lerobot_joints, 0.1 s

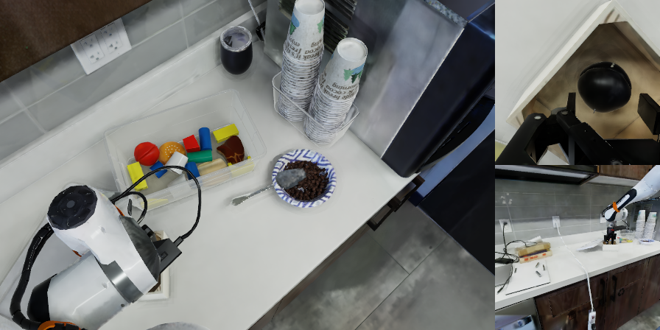R joints -4 38 1 -89 -2 128 -7, 703 -34 44, 0 0 -100, -9 100 0, 66. Camera 401 -75 896, 34 -31 -89, -66 -75 1
{"j1.pos": -3.6, "j2.pos": 38.5, "j3.pos": 0.9, "j4.pos": -88.8, "j5.pos": -1.6, "j6.pos": 128.0, "j7.pos": -7.1, "grip.pos": 75}

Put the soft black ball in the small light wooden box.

{"j1.pos": -3.7, "j2.pos": 38.6, "j3.pos": 1.0, "j4.pos": -88.5, "j5.pos": -1.4, "j6.pos": 127.8, "j7.pos": -7.3, "grip.pos": 75}
